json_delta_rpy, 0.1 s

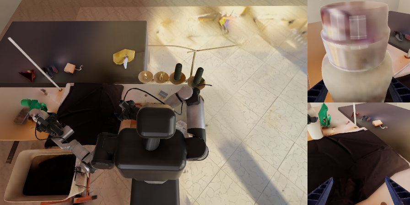R 320 237 246, 43 82 -37, 89 -46 0, 91. L 265 799 180, 54 81 -21, 83 -55 -1, 89. Camera -168 -32 1278, 46 2 -89, 2 -100 -2

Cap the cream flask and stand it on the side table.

{"right": {"grip": 0.89}, "left": {"position": {"x": -4.7, "y": 12.9, "z": -1.7}, "rotation": {"roll": 0.2, "pitch": 0.0, "yaw": 2.0}, "grip": 0.47}}
